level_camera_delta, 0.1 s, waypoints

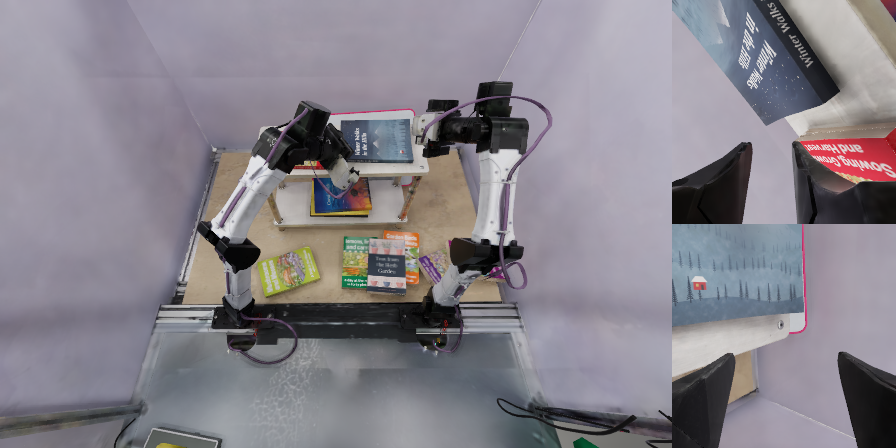R 242 520 590, -61 49 62, 0 -78 62, 78. L 0 545 569, 56 61 56, -60 76 -24, 32. Camera 952, -1 87 49, 100 1 0

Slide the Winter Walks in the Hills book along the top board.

R500507498499501499501 L500504500500499499499
